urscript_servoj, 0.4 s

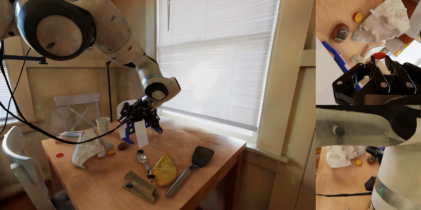R joints -29 47 36 -87 22 100 -72, 587 162 177, -41 72 -57, -74 11 67, 30. Camera 174 -503 434, 70 68 -23, 70 -71 0
servoj([-0.5144, 0.8277, 0.6253, -1.5234, 0.3863, 1.7395, -1.2490])
rq_move(168)

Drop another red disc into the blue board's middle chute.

servoj([-0.4868, 0.8140, 0.5871, -1.4402, 0.4868, 1.7003, -0.8622])
rq_move(255)
